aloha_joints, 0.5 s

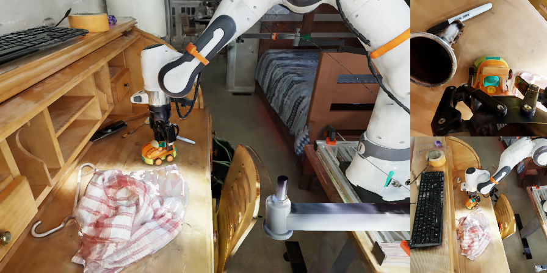R joints -29 44 18 -94 -15 135 -43, 657 -152 44, -2 3 -100, -62 79 3, 88. Camera 469 652 532, 4 -87 -48, -100 -5 0
[-0.508, 0.776, 0.319, -1.647, -0.267, 2.362, -0.754, 0.99]

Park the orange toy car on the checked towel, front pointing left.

[-0.495, 0.781, 0.305, -1.654, -0.292, 2.399, -0.719, 0.54]
